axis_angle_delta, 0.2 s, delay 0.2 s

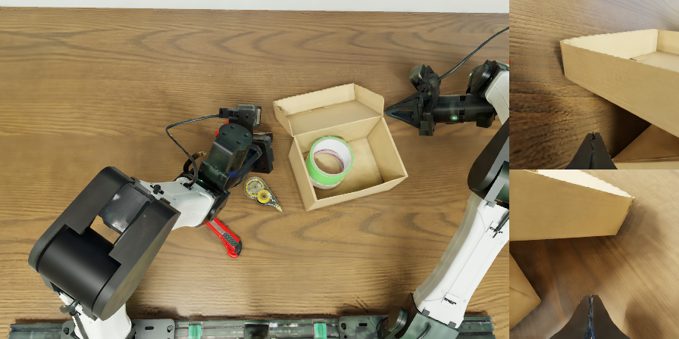R 461 -308 42, 25 81 -54, 87 -44 -25, 0. L 386 -28 60, 66 -55 -51, -29 -81 50, 0. Camera 67 30 786, 33 -4 -94, -1 -100 3

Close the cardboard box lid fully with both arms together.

right position: 0.5 1.6 -0.7; rotation: -0.37 -0.91 -0.16 1.9
left position: 2.2 -0.1 -3.9; rotation: 0.34 0.15 -0.93 1.5
